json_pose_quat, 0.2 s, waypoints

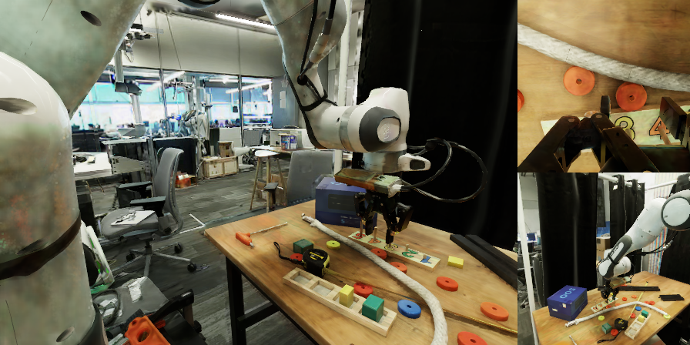R 638 -52 63, 2 1 -100, 16 99 2, 47. Camera 34 -300 355, 64 74 -21, 75 -66 -3
{"arm": {"position": [0.638, -0.052, 0.063], "rotation": [0.011, 0.081, 0.997, 0.007], "gripper": 0.047}}

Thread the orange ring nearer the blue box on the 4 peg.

{"arm": {"position": [0.646, -0.049, 0.055], "rotation": [0.000, 0.092, 0.996, 0.000]}}
